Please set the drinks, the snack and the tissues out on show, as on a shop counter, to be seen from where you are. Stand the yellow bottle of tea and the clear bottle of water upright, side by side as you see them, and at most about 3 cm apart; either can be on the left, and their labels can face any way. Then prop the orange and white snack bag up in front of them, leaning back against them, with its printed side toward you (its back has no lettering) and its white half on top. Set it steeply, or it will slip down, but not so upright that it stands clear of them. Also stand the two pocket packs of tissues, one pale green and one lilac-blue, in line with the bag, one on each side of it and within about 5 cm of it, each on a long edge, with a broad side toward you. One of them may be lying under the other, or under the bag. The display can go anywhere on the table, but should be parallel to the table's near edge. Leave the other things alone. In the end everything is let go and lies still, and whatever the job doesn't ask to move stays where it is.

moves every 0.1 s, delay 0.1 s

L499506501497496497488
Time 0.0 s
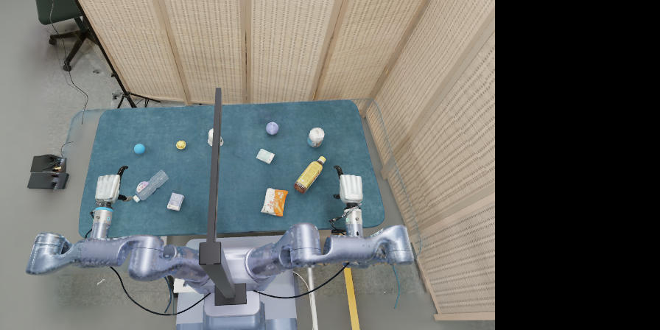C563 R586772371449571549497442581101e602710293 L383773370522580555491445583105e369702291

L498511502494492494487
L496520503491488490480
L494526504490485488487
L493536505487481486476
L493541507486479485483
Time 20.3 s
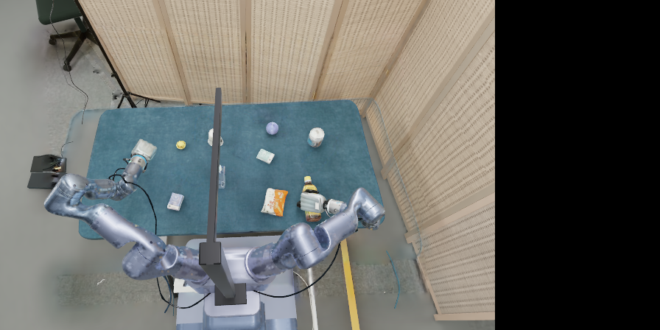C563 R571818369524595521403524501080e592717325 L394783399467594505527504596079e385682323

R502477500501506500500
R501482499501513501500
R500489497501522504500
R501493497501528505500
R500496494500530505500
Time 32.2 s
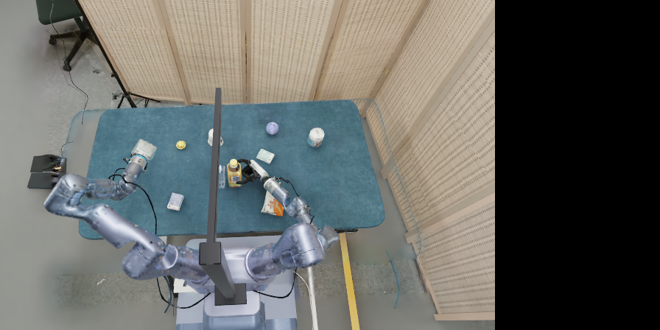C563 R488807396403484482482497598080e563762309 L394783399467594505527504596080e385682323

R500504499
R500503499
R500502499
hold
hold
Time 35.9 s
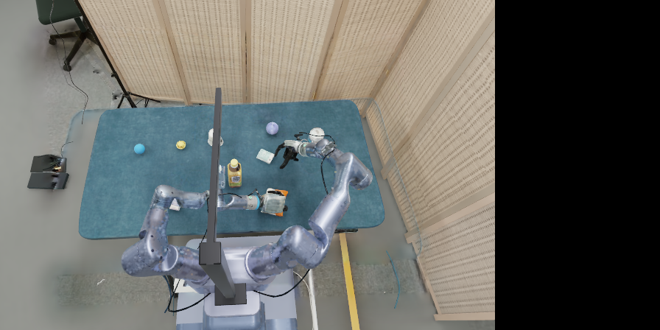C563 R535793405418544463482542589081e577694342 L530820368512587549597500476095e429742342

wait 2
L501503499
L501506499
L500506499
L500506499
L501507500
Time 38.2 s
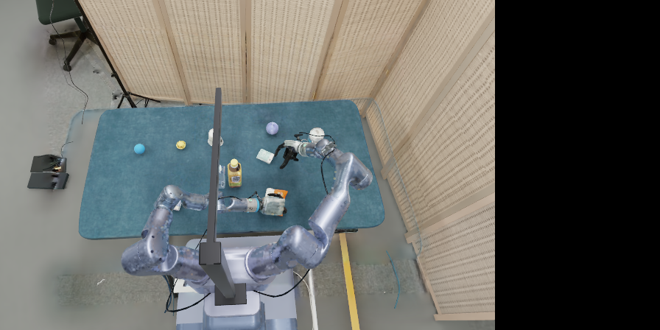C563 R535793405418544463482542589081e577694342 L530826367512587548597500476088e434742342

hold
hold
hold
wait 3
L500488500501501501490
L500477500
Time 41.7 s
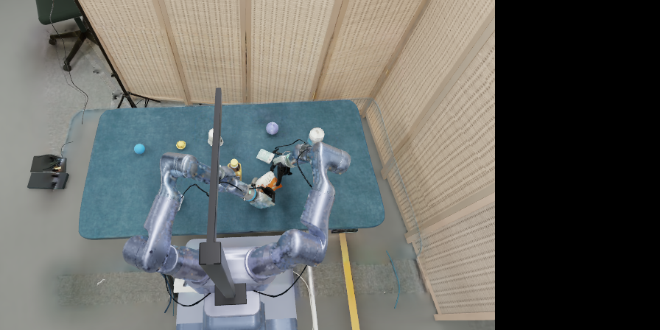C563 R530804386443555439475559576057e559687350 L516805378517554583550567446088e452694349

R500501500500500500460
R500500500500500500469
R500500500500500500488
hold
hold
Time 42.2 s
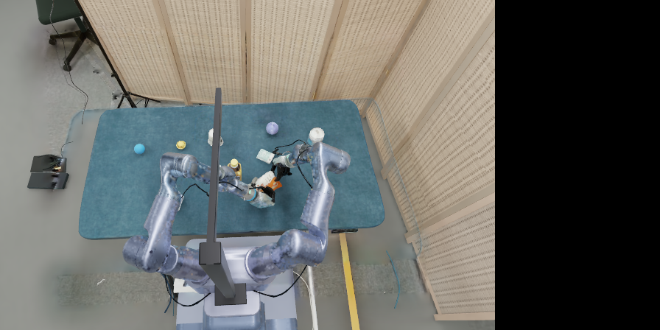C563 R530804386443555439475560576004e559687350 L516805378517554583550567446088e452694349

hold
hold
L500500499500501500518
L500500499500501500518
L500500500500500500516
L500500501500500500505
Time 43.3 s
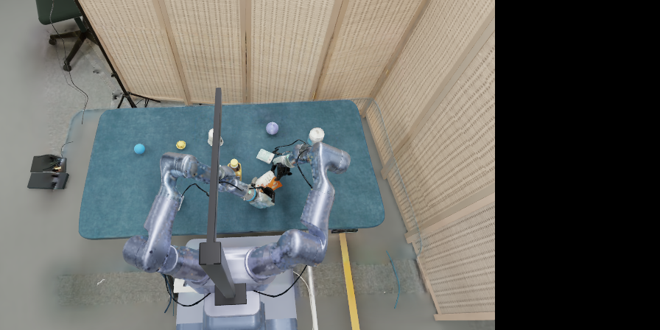C563 R530804386443555439475559576002e559687350 L516804377517554582550568446095e451693349

L501476482498499498500
L493472483497498497500
R492501498504503502500 L470474495493496494500
R484503495507507505500 L451479504490496492500
R471505491511512508500 L438485512489495492500
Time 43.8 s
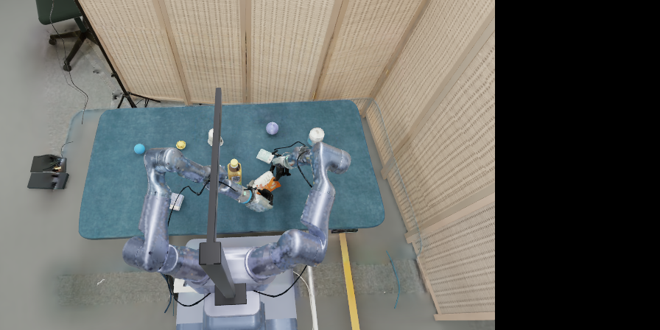C563 R527804385440555442476556579002e560688350 L510793370519559578555559442095e440686349

R464505490514515510500 L437488510487495491500
R452507486517517511500 L436490509487495491500
R446510484519519512500 L435492509488495492500
R449511486518518512500 L435494504487495493500
R454511489517517512500 L434496502487495494500
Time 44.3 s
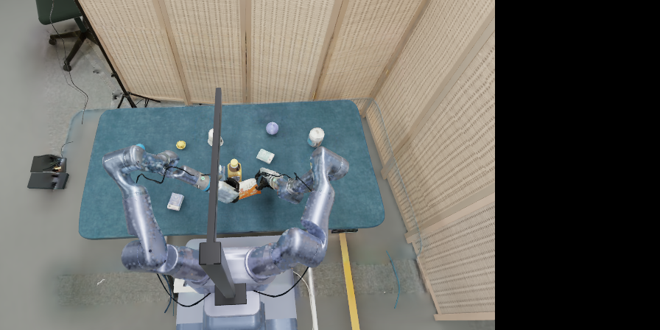C563 R506808379419553475491530595002e561701351 L479788374523571566569536437095e417682346

R468514499512512509500e479564499 L435499496488494495500
R482518509507507505500e482541496 L435501492489493496500
R495515513504503501500 L436505486490491497500
R496511506 L437508484492489498500
R499505503 L439512482495486500500
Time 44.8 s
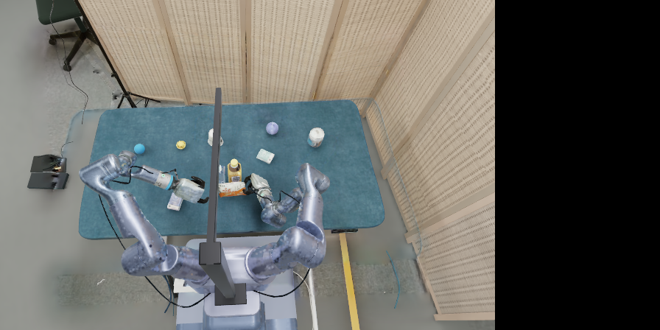C563 R495815380411545496503515599002e555725351 L447789369522581554579518441095e401688341

R499502500 L439515483498484502500
R499500499 L445516494504481504500
L450516505509479507500
L463513513509481507500
L473509516509484506500
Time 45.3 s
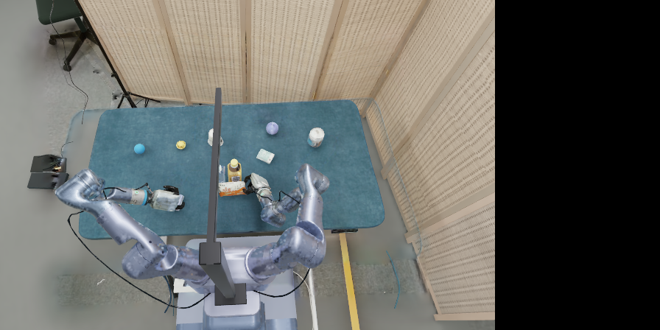C563 R495816381411545496503515599002e555726351 L420796365500578562591525468095e388690331

L484505515507489504500
L488504510504491503500
L495501506503496502500
L497500502
hold
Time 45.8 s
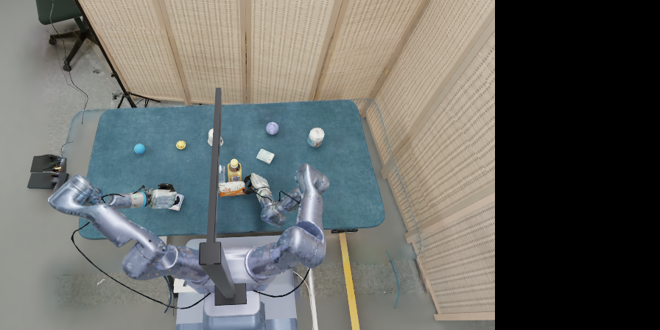C563 R495816381411545496503515599001e554726351 L414798370486572568593533484095e384690327

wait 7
R499505502500502500500
R499509505500504500500
R500510503
R501508501
R501505500500500500529
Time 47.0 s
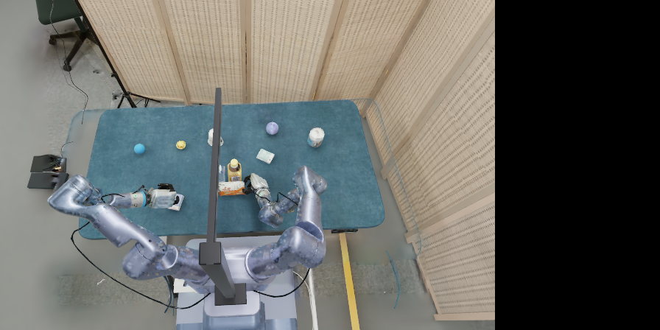C563 R494818382411545499507515599001e553729350 L414798370486572568593533484095e384690326

R500503499500499500529
R500502499500500500519
R500501500500500500505
hold
hold
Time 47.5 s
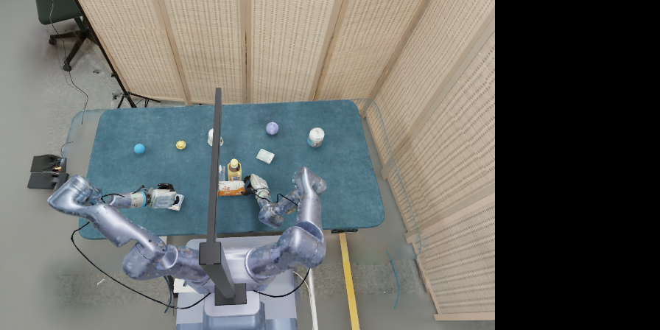C563 R494819382410544499506515599022e554729350 L414798370486572568593533484095e384690326

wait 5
R510498500 L500501500497496498500
R519496500 L501503500495491495500
R531494501 L502505500493487493500
R536493501 L503506499491485491500
R546490503500500499518 L504507501490482490500
R550487503500500499518 L504509501489480489500
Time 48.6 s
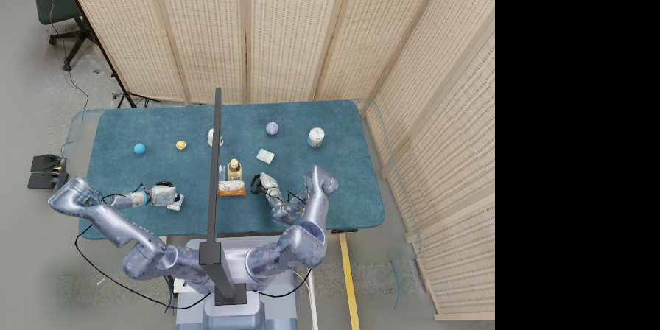C563 R509816383410544499506515599029e565722348 L413800371481582554598520504095e383693326

R556483506500500499530 L504511500488478488500
R558480506500500500523 L503511500488478488500
R560479508501500499531e536465476 L503511501488478488500
R559480507500499499523 L503511501488477488500
R555480507500499499519 L504512501487477488500
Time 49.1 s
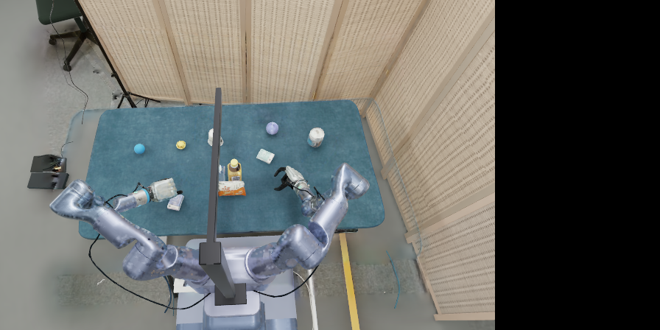C563 R538807388410543499507516599072e581707340 L414806371484595527591504541095e382697326

R552482506500499498510 L504512501487478488500
R542486504500499499506 L503511501488478489500
R536488503 L503511500488478489500
R525491502 L503512500489481489500
R520493502 L503513500491483491500
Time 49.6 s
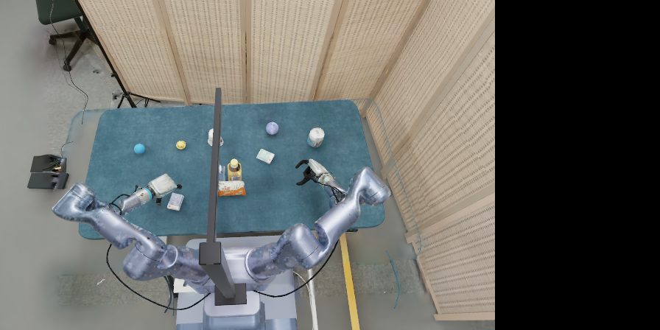C563 R557800391410544499507515599079e588698332 L415811372497600505571499570095e381701325

R509497501 L502516500493487493500
R503499500 L503518499494489494500
L501516499496493497500
L502513499497496498500
L502507500
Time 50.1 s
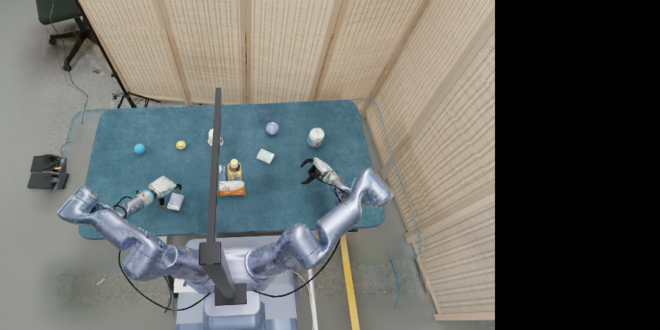C563 R560798391410544499506515599079e589696330 L416818372507600495556500583095e381707325

L502503499
hold
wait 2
L501503500
L501506500
L501506499
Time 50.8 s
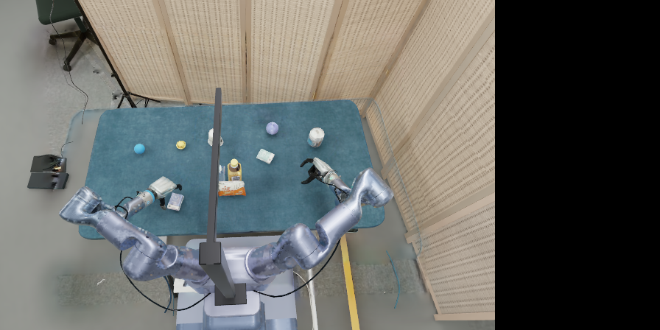C563 R560798391410544499506515599079e589696330 L416820372508600494555500584095e381709325

L501506499
L501506500
L501506500
L501506500
L501507500
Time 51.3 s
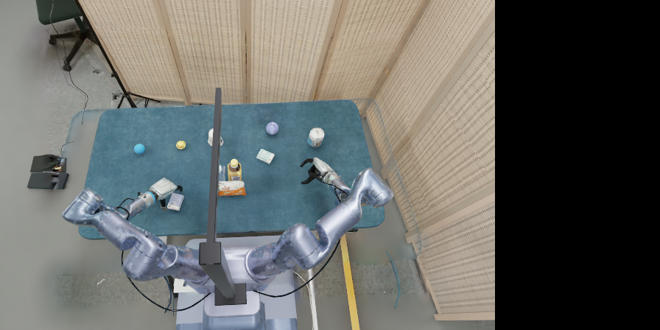C563 R560798391410544499506515599079e589696330 L416823372508600494555501584095e381712325

L501506499
L501505499
L501505500
L501503500500501499460
L501501500500501499460
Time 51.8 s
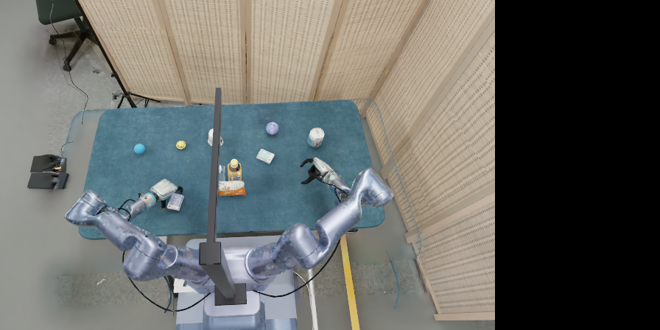C563 R560798391410544499506515599079e589696330 L416826372508599494555500584088e382715325

L500500499501500500460
L501500499500500500460
L501500499500500500460
L501500500500500500460
hold
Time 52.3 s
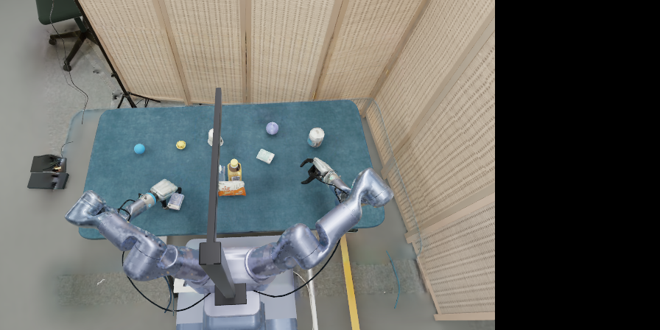C563 R560798391410544499506515599079e589696330 L416826372509599495555500583071e382715325

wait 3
L500489500
L500478500501501501490
L503472503507505506490
L507472503512509509490
L514480502515511511490
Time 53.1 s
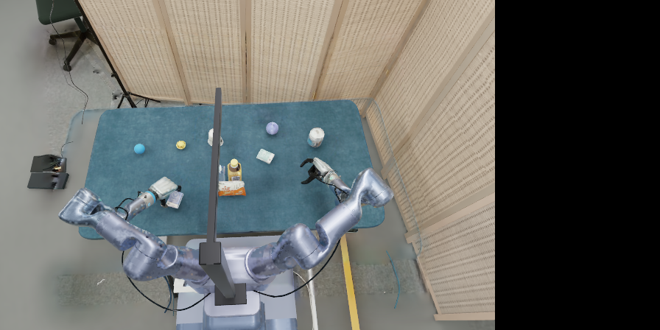C563 R560798391410544499506515599079e589696330 L417818372502600501560498580071e380710324

L514487504518513513490
L519492502518514513490
L520494503520514513490
L522496503520514513490
L522497502519514514490
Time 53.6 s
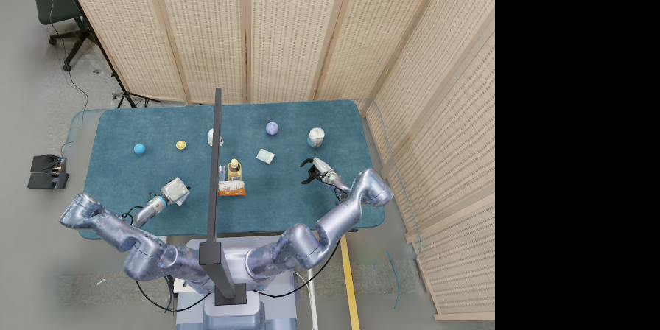C563 R560798391410544499506515599079e589696330 L426812375478589540582494558071e380715322

L523496502519514514490
L523497502519515513490
L522497503519515514490
L521497503520515515490
L521497503520515514490
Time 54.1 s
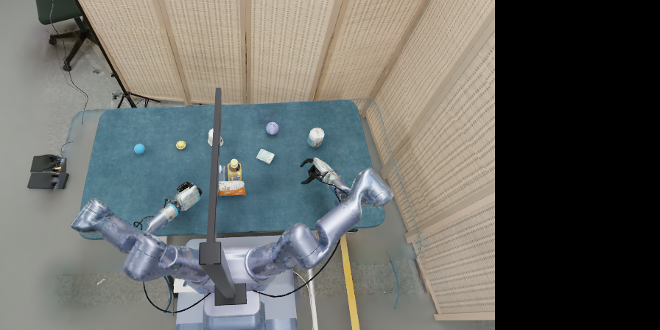C563 R560798391410544499506515599079e589696330 L436810377472565571594502535071e382725322

L520498502519516515490
L520499502519516515490
L520500503520516515490
L517503502518514513490
L515507501516513512490
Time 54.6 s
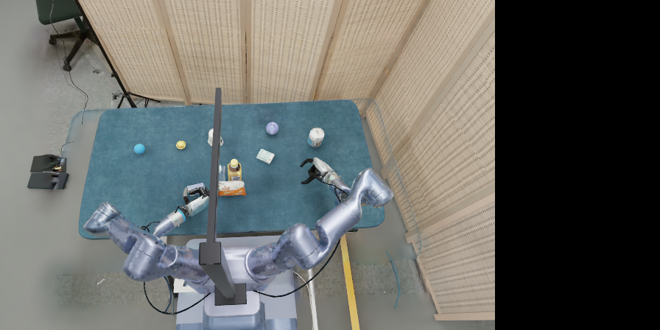C563 R560798391410544499506515599079e589696330 L445810379481528594597522513071e388735323

L511514501513510510490
L508520501510508508490
L504519500506505504490
L502516499502502501490
L501511499
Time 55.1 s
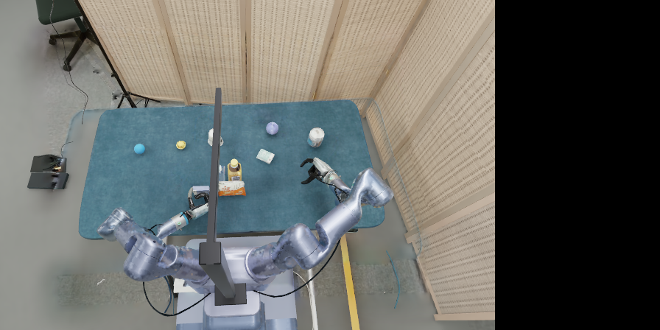C563 R560798391410544499506515599079e589696330 L449818380492510599594534505071e394744322

L501508499
L501503499
hold
L500500499500500500524
L500501500500500500524
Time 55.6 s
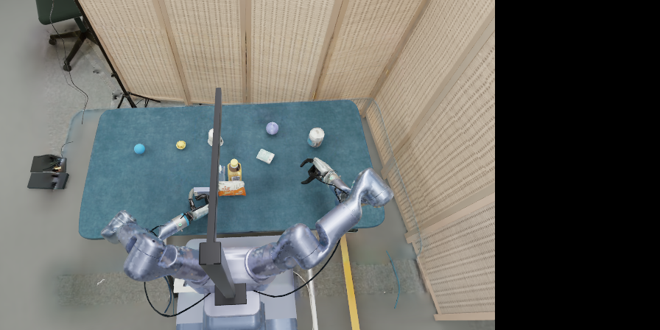C563 R560798391410544499506515599079e589696330 L449820380492510599594534505071e396747321

L500500500500500500520
L500500500500501500506
hold
hold
hold
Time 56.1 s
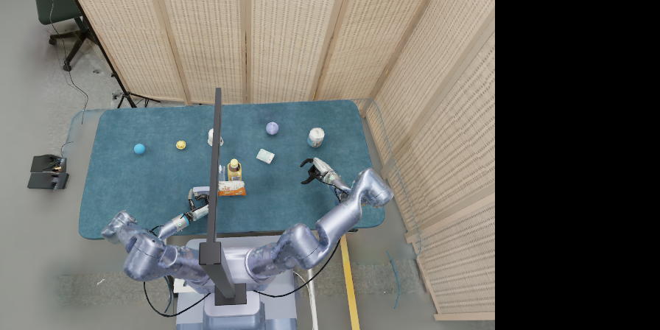C563 R560798391410544499506515599079e589696331 L449820380492510599594534504083e395746320

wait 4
R497501504502498495500 L500494492
R494502507504495490500 L500487484
R486501514506492487507 L496481476
R482504517507490483507 L493476472
R476505522509489480508 L475473479
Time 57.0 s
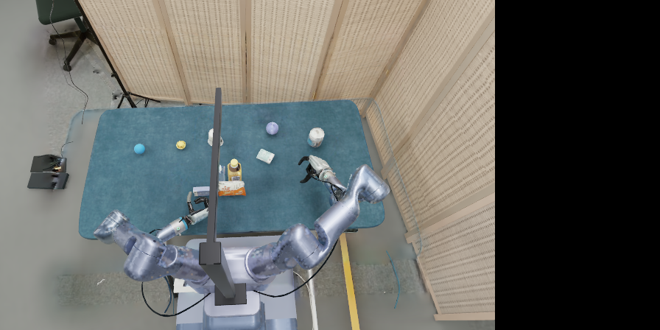C563 R558800395420560494498507600082e585696334 L449813373493509599594534504083e390742319

R473506525510488478506 L459470488
R470507527510487477508 L447470498
R469507528510486477507 L446471501
R468508529510486477508 L443471504
R468508530511486476506 L444471504
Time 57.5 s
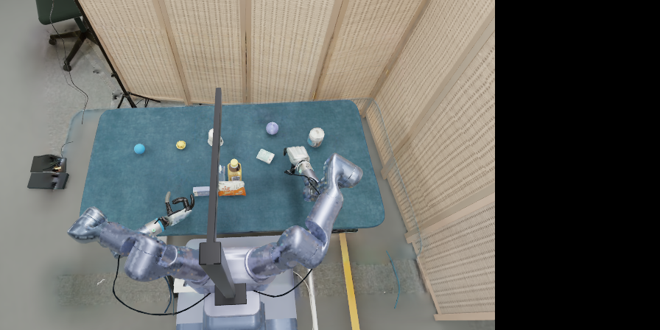C563 R543803409459591494471493595091e568703348 L424797369492510599594533504083e379725316

R468509528511486476506 L448472503
R468509527510486476505 L451474502
R471510525510486476500 L459479502
R471510524510486477500 L465482502
R476514519508487479500 L475487501
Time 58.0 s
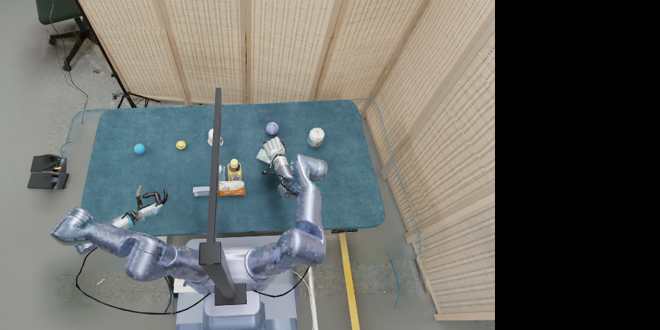C563 R529808423502600509444494583094e547714355 L401786370492510599594534504083e375716312

R479517517508488481500 L481490500
R486523510505492486500 L491495499
R489527505503494491500 L497498499
R495522501501497495500
R498517498
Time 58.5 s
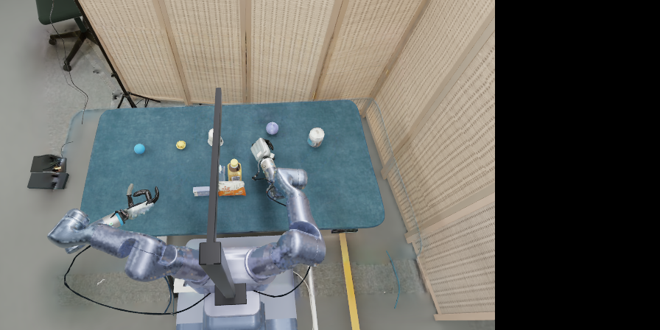C563 R522817428522595521433500574094e537727353 L396783369493509599594534504083e374715311

R499508499
R500503499
hold
hold
R500504499
R500507499
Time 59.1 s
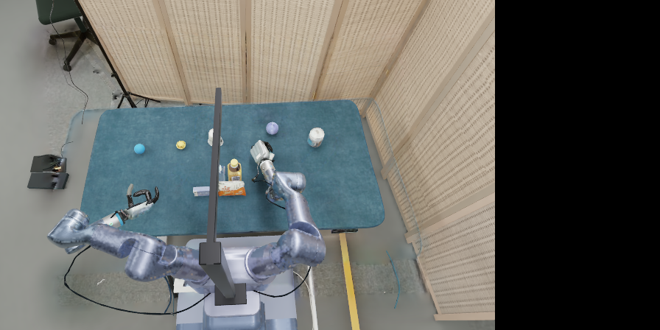C563 R522819428523595521433500574094e537730351 L396783369493509599594534504083e374715311

R499508499
R499507499
R499507499
R500508498
R499508498
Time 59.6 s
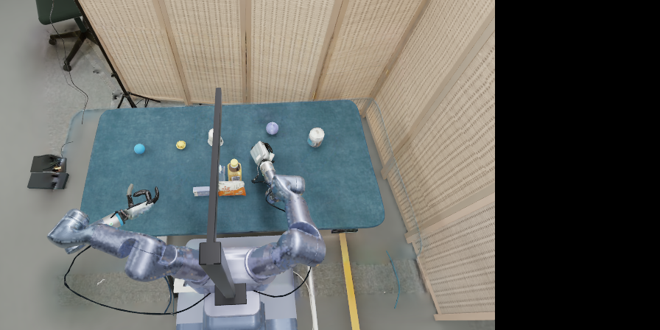C563 R522822428523595521433500574094e536734350 L396783369493509599594534504083e374715311

R499508499
R499507499
R500507499
R499507499
R499505498500499500460
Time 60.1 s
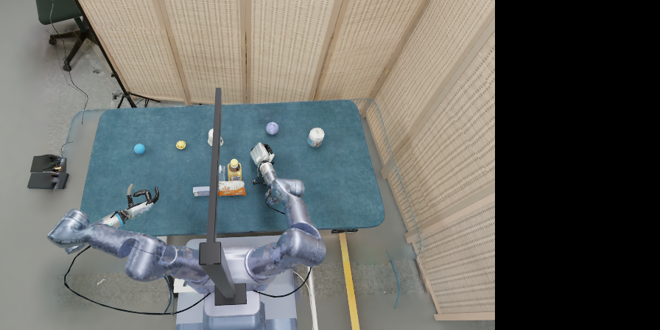C563 R522825428523595521433500574094e536737348 L396783369493509599594534504083e374715311

R499503498500499500460e505504498
R500501500500500500460
R500500500500500500460
R500500500500500500460
R500500500500500500460
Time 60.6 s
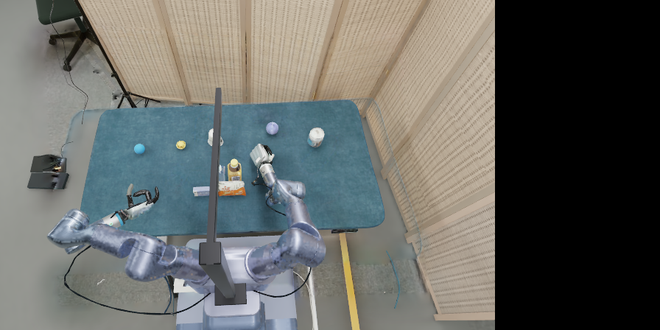C563 R522826428523595521432500573071e537738348 L396783369493509599594534504083e374715311

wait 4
R500489500
R500477500500501501490
R501470503499508507490
R503470505498514512490
R503477502495518515490
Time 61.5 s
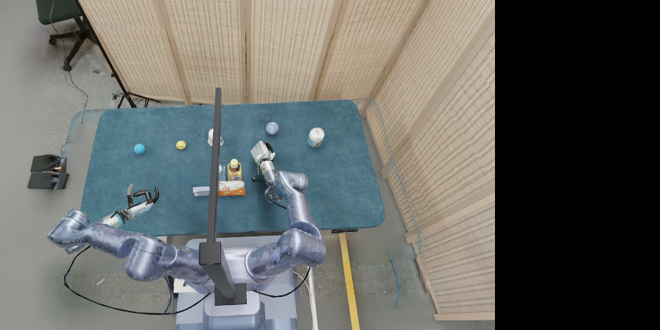C563 R522819427518597516438498578071e538729352 L396783369493509599594534504083e374715311

R503483501494521517490
R501489497494524518490
R501492494494525517490
R499493491496525517490
R499493490498526516490
